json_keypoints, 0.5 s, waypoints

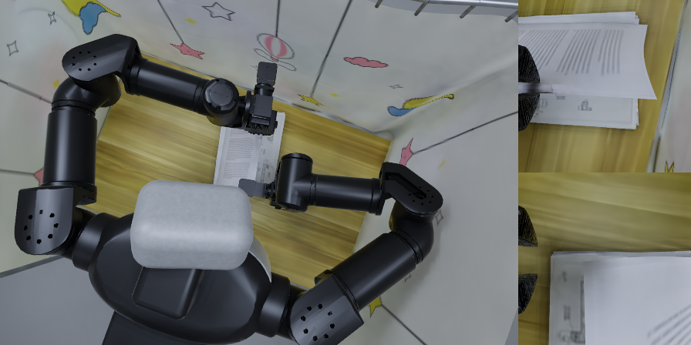R 198 -132 52, -1 5 -100, 98 18 0, 27. L 355 -19 196, 0 0 -100, 19 -98 0, 9. Camera 176 -77 1125, 7 2 -100, 33 -94 0
{"right": {"points": [199.5, -137.8, 171.8, 174.6, -135.8, 52.1, 221.1, -127.3, 51.9]}, "left": {"points": [355.4, -18.4, 315.9, 358.1, -32.7, 196.0, 352.7, -4.7, 195.9]}}

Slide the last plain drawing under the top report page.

{"right": {"points": [224.2, -161.6, 195.6, 200.2, -166.6, 75.7, 247.2, -157.9, 75.4]}, "left": {"points": [356.9, -57.2, 270.9, 359.2, -66.1, 150.9, 355.4, -46.4, 151.0]}}
